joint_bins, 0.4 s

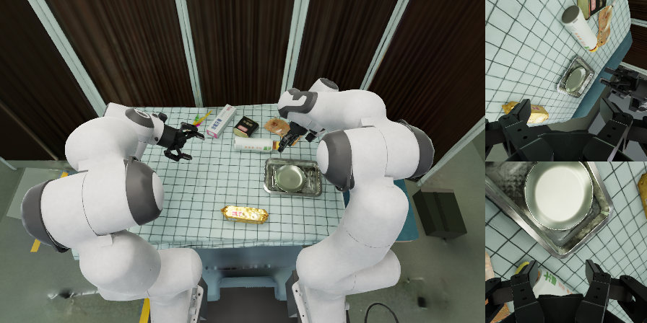R joints -1 14 3 -126 26 131 74, 522 -174 135, -10 34 -94, -67 67 32, 58. L joints 6 -5 4 -140 -54 115 -31, 457 173 237, 5 -74 -67, 48 -57 67, 85. Camera -154 18 1123, 52 -1 -85, -3 -100 -1

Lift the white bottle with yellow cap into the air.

147 144 132 152 92 131 125 203 128 128 128 128 128 128 128 255
